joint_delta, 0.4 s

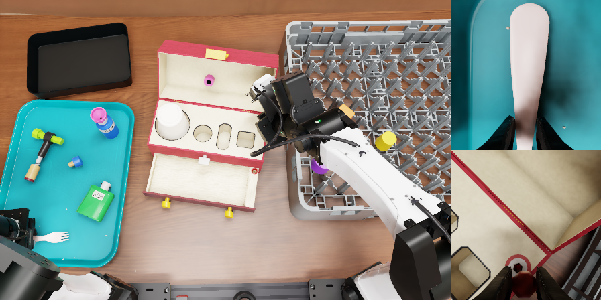R joints 25 94 66 -31 -3 -10, 375 -68 137, 47 28 -83, 57 -82 5, 15. L joints 60 97 50 -44 0 -37, 137 472 25, 0 -1 -100, 99 10 0, 14. Camera 32 36 907, 33 -1 -94, -2 -100 1

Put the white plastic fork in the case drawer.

R500515474533479498494 L500500500500500500496
